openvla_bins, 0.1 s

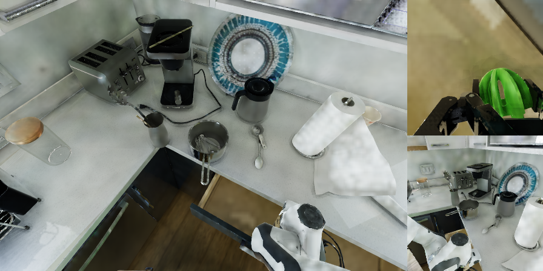R 293 416 791, 0 58 81, -96 23 -16, 56. Camera 763, 0 -56 -83

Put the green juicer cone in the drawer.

128 129 130 128 128 128 46
